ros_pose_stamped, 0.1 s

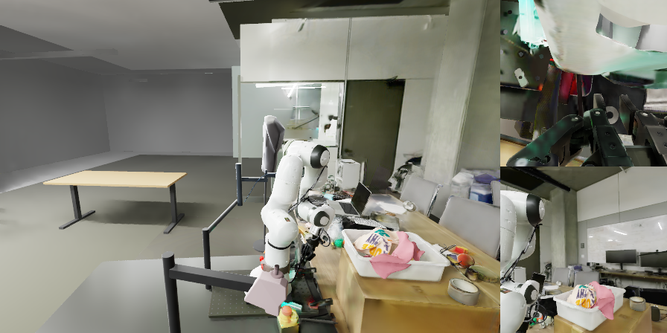R 167 205 124, -42 -16 -89, -20 98 -8, 16. Camera -115 -976 913, -1 98 -20, 100 1 0
pose: {position: {x: 0.1667, y: 0.2046, z: 0.1237}, orientation: {x: 0.087, y: -0.969, z: 0.064, w: 0.222}}
gripper: {position: 0.0164}

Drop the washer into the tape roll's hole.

pose: {position: {x: 0.1738, y: 0.2087, z: 0.1360}, orientation: {x: 0.086, y: -0.970, z: 0.062, w: 0.220}}
gripper: {position: 0.0000}
